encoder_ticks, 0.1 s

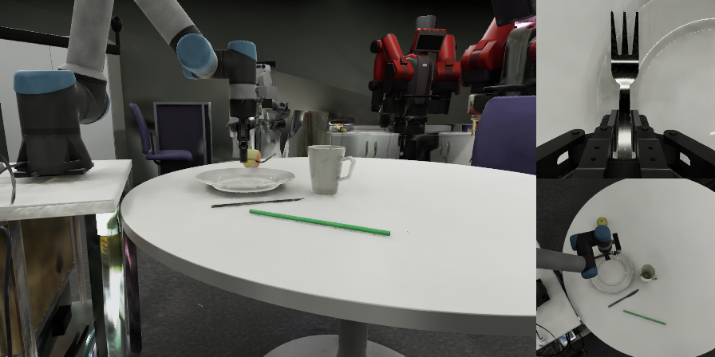R joints -196 -75 128 -143 -90 0, 463 8 71, 0 0 -100, -27 -96 0, 12. Camera 237 -889 180, 31 93 -19, 95 -32 0
-180,1190,3507,426,1024,2043,12

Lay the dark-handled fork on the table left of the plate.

-74,1179,3528,414,1024,1971,0
